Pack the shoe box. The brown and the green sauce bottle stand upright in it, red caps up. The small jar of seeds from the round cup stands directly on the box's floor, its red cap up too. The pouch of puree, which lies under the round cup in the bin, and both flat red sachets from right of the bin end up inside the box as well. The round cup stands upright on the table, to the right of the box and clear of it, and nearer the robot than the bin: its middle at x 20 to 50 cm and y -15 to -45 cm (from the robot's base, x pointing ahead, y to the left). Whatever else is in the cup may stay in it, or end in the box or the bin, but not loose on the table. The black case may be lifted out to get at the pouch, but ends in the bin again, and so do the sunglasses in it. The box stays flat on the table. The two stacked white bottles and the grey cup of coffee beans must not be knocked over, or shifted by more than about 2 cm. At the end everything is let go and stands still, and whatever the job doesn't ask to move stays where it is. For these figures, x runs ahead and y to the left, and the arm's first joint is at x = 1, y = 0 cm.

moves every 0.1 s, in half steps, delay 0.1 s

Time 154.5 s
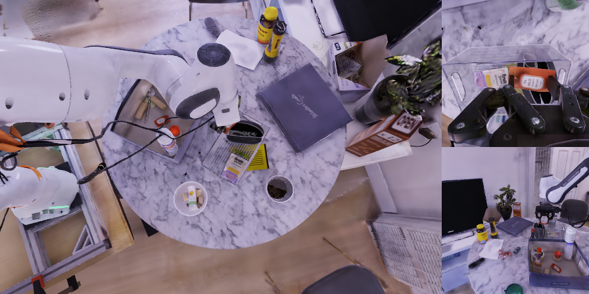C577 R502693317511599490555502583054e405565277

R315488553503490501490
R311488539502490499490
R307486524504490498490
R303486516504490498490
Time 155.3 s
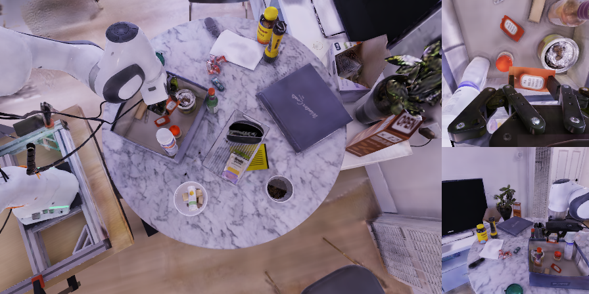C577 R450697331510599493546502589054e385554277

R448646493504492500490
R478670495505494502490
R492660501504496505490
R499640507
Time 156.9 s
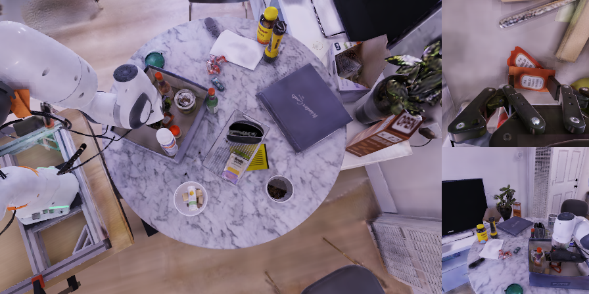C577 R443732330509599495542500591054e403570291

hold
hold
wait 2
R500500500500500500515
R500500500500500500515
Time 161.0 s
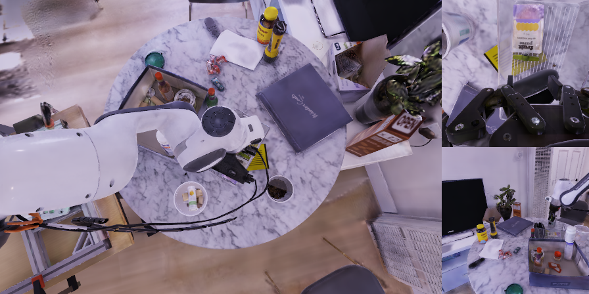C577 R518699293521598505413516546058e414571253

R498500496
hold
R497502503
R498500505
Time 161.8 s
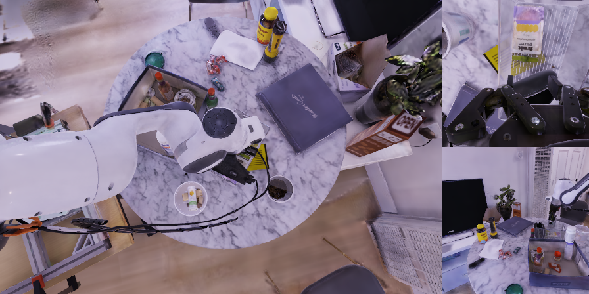C577 R518699293520598506412515545058e415571252

R497526499501508502500
R494552496503512501500
R497580499503512501500
R504598505502510499500
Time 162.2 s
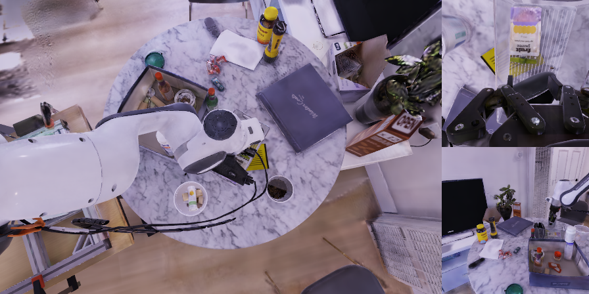C577 R516704292517598506413512548058e417574252

R512608512500506496500
R518610516499504494500
R520598515499504494500
R521586512499504494500
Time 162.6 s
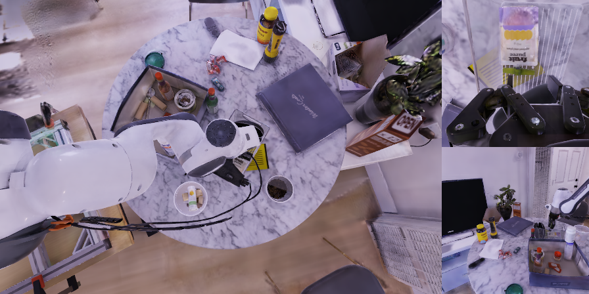C577 R515720294516598507413511549058e423581253

R521564508499504492500
R520548506497502493500
R520528504497502493500
R515514504497502493500
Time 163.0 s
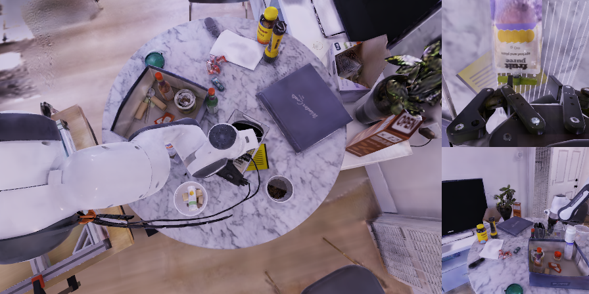C577 R516728295516598507414510549058e427588255

R514504502499502492500
R512502501499502492500
R511502500499502492500
R509502500497502493500
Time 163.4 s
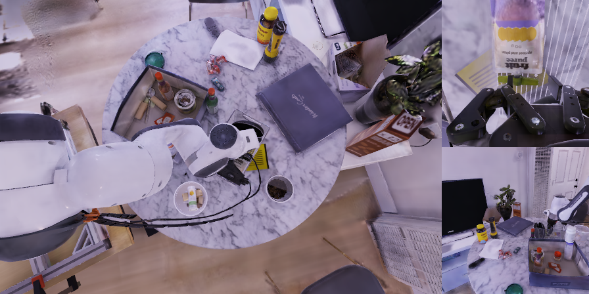C577 R517729295517598507414511549058e427589255

R507502501498502495500
R504500500
hold
hold
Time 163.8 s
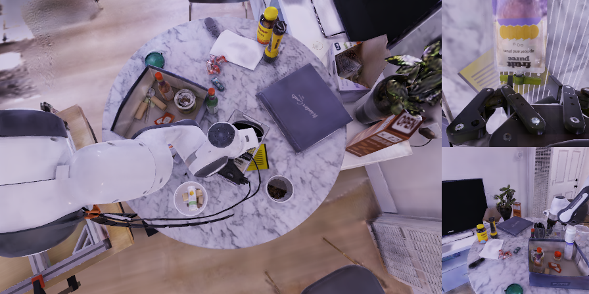C577 R518729295519598506414514550058e428589257

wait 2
R500508500
R503518501
R505524502
R506528504
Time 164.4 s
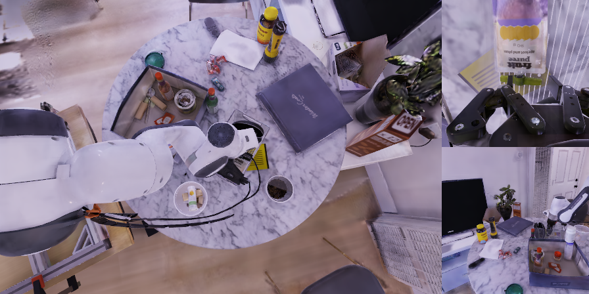C577 R518730295519598505414514550058e428590257

R506522504
R505516502
R505508502
R504504500
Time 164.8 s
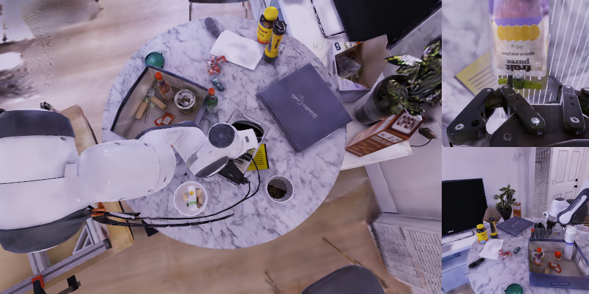C577 R518733295519598505414514550058e429591257

R504504500500500500460
R504502500500500500460
R504502500500500500460
R502504499500500500460
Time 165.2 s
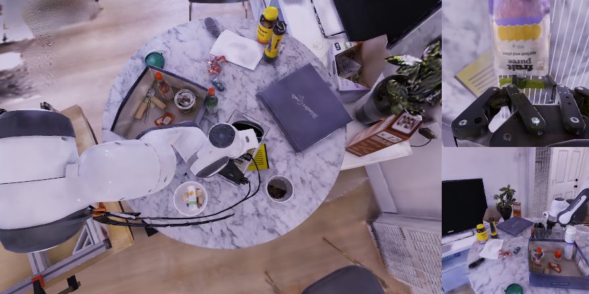C577 R519732295519598506414514550043e429592257

R500504500500500500460
R500504500500500500460
R500502500500500500460
hold
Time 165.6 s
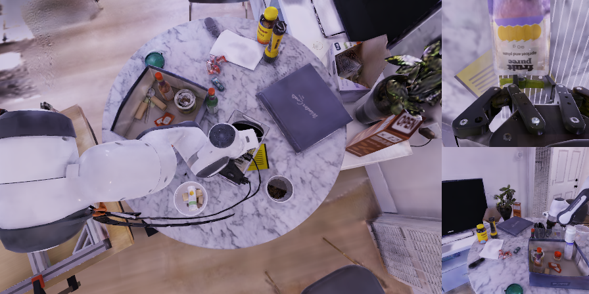C577 R519733295519598506414514550043e429591257

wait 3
R493494494
R489486490
R489462490501500502490
R487438491
R484408490502500505490
R481382491503498507490
R472368491502498510490
R465364491503496512490
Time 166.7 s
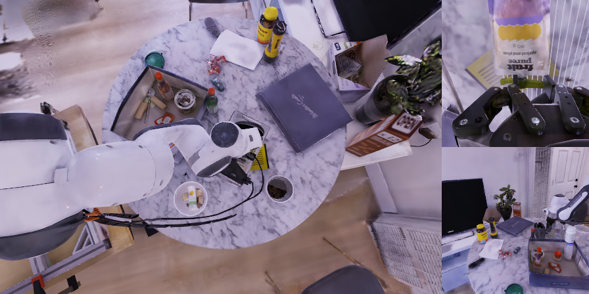C577 R522722295520598507415513552043e426587255

R461372491503494512490
R457382493500494511490
R457416493500494509490
R455446494500494509490
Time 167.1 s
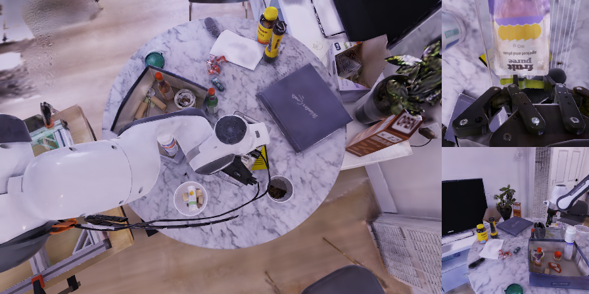C577 R522707295518598508415511552043e421580252

R456470496500492509490
R457482497501492508490
R461484496501494506490
R463482497501494506490
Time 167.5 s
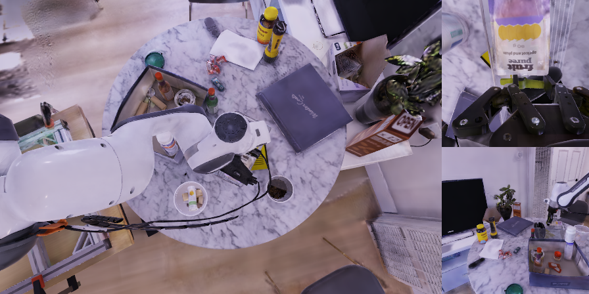C577 R520706295517598509415510551043e419577251

R470480496500496504490
R479482496
R486488498
R493494499
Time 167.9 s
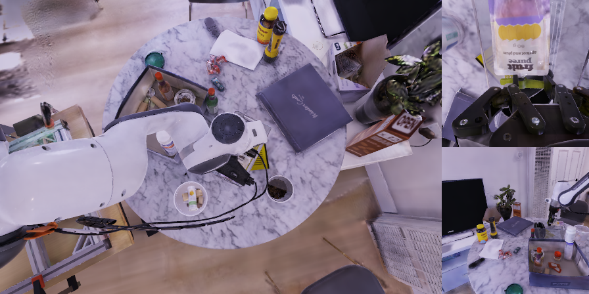C577 R517703294514599509414508550043e417575251

hold
R504504500
R507504501
R507504501
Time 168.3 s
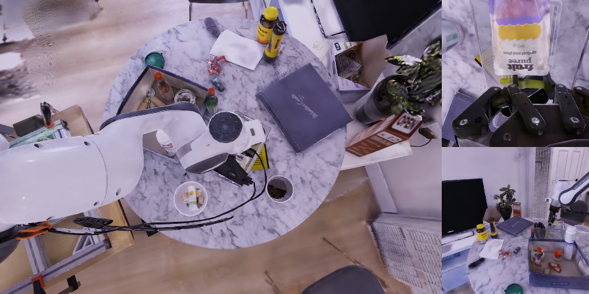C577 R516703294514599509414508550043e417574253

R507504501
R507504501
R508504503
R508504503
R508504503
R508504503e502498528
R508504503e497492556
R508500503e489486584
R506492504
R502484504
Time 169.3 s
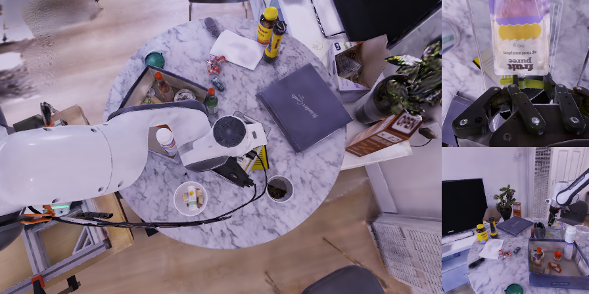C577 R517705295513599510414507550043e417574257

R498484496
R496492486
R493500485
R490506492
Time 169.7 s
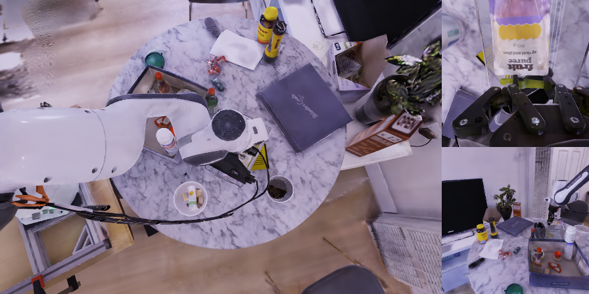C577 R518702294515599508414509550043e415572261

R490506502
R493504508
R497500508
hold
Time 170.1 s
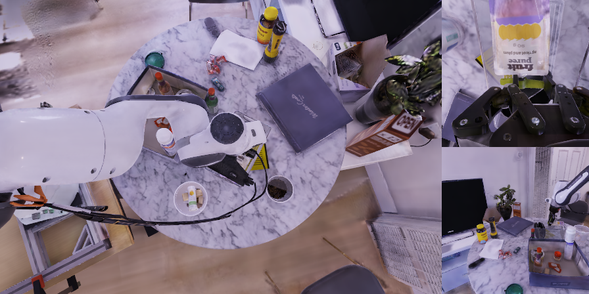C577 R516703294514599509414508550043e415572262

hold
hold
hold
hold
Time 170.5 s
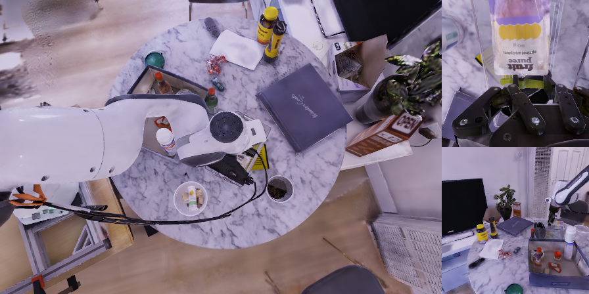C577 R517703294515599509414508550043e414571262

R492470497499512503490
R485440496500526504490
R447406495497544508490
R408382495495558509490
R371372497493564510490
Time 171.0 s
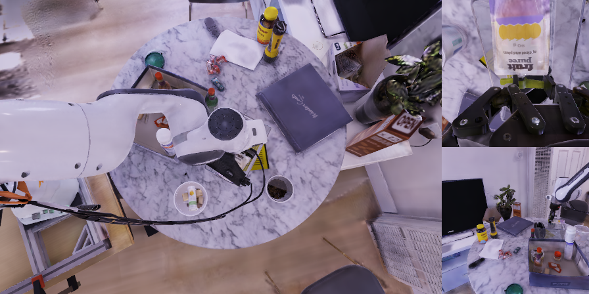C577 R514693294515599507423507563043e407566263

R349370496493568510490
R338374492494570507490
R337378488494572505490
R331392495493574503490
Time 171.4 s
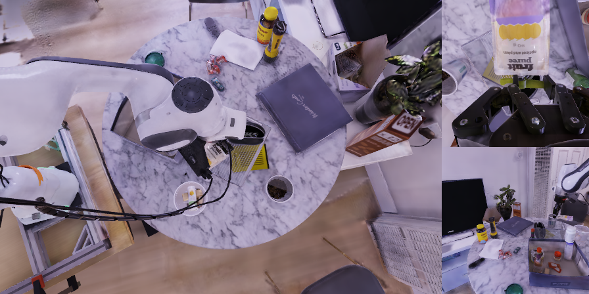C577 R495675295513599500447506585043e386554265

R328404503493576503490
R323430521492578501490
R320450535491578500490
R323478551490576498490
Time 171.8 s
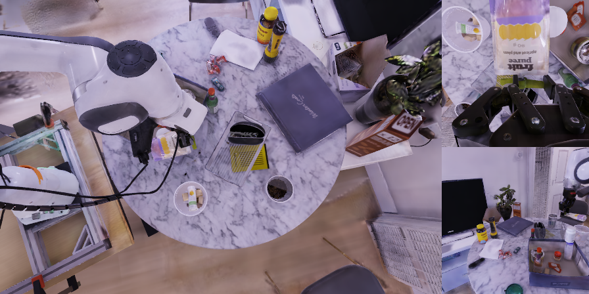C577 R470663298510599494482508598043e363547265

R327498558489576496490
R340530559489578494490
R351552558488580492490
R384592545488562492490
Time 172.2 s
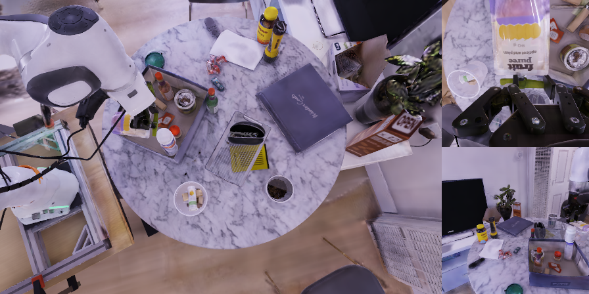C577 R445666309508599487520511597043e348547267

R413620535491544495490
R453648521496528495490
R483666512497518497490
R503680507498514501490
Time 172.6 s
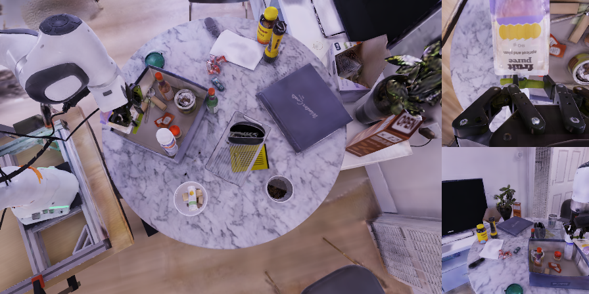C577 R433684312510598481537514592043e352548270

R509688516502512504490
R508690527507510506490
R508692538510508508490
R513668543510508508490e739602504
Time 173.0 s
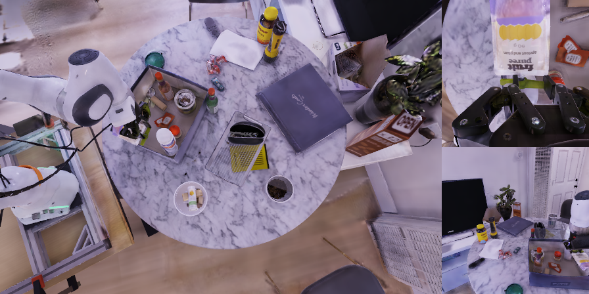C577 R433708309512597478540516590041e379552272

R508654538509508509460
R508620536506506508468
R514588535503504503477
R500500500500500500484
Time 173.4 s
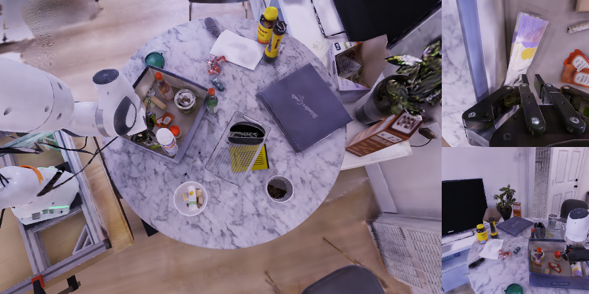C577 R431727310506598479541516590007e400561273

R500500500500500500493
R504490498
R505494502
R506496504
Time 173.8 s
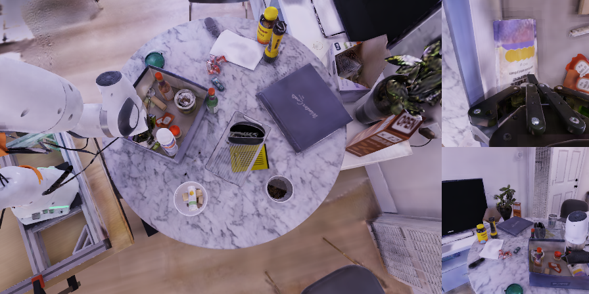C577 R430727310505598479541517589000e403563273

R506496504
R506496504
R510476508
R512458512
R520452506492498497522
R526452495482496495522
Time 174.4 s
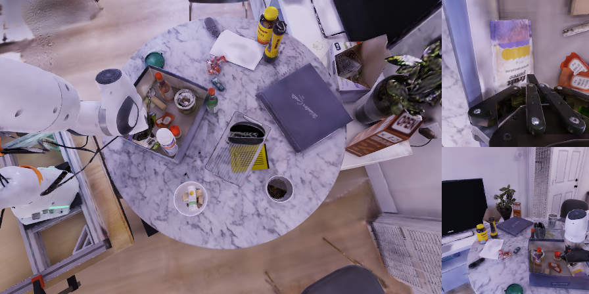C577 R432724312506598480541516590003e401561273

R533466485472496491540
R539476485465496491540
R538488492470496492540
R532496503476498495534
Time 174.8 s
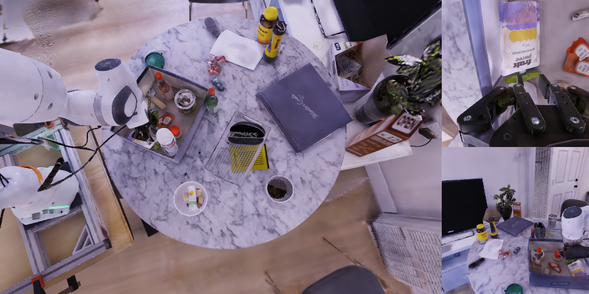C577 R436718308511593466540527587039e397559274

R519504509486500498525
R511510510491502500515
R507514510496502500506
R505514511
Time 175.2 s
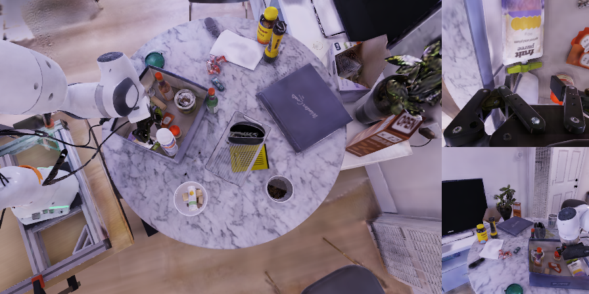C577 R438717308512591461539531586064e397560275

R505512511
R508512512
R507510510
R505508506
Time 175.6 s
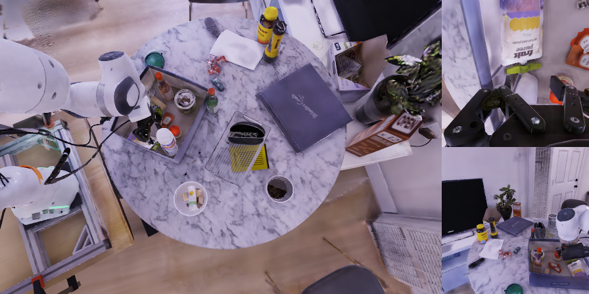C577 R438718309512591460540532586064e399561276

R503506503
R504502498
hold
hold
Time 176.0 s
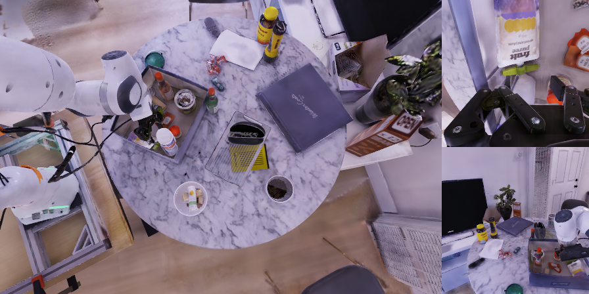C577 R439719309511591460541532585064e400562276

hold
hold
hold
R500512496
R500526491
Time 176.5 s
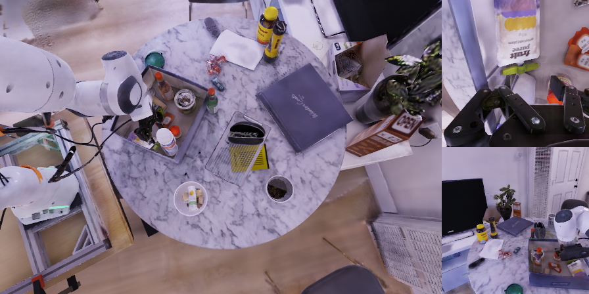C577 R439719309512591460540532586064e401562277

R499536492
R496544495505500502500
R495544504509500500500
R497540512515498500500
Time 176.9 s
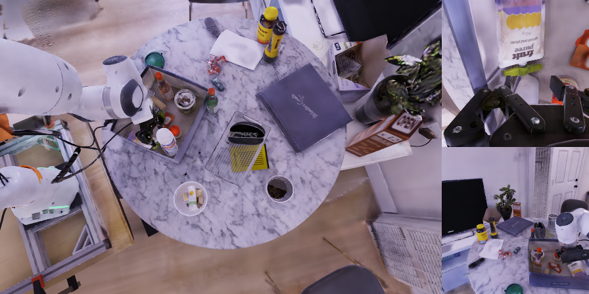C577 R439723307514590459540532586064e403564277

R497538517517498499500
R496534520517496499500
R494532520519496498500
R490532522519496498500
